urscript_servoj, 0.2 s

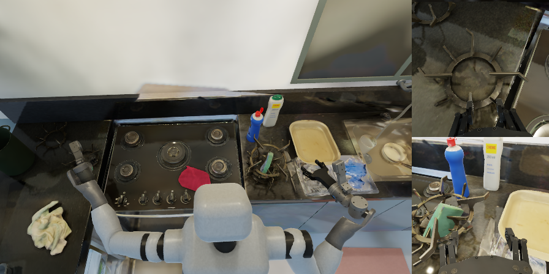R joints -19 23 58 -114 13 37 73, 368 -420 186, 87 40 -28, 42 -91 -1, 72. L joints -16 44 -26 -78 -33 66 2, 471 677 75, 62 37 -70, 51 -86 0, 37. Camera -156 37 1229, 55 2 -83, -1 -100 -2
servoj([-0.3272, 0.3949, 1.0079, -1.9919, 0.2329, 0.6382, 1.2694]) # right
rq_move(0) # right
servoj([-0.2795, 0.7658, -0.4521, -1.3550, -0.5775, 1.1590, 0.0270]) # left
rq_move(125) # left

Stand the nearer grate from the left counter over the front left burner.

servoj([-0.2809, 0.7722, -0.4449, -1.3468, -0.5793, 1.1577, 0.0250]) # left
rq_move(127) # left
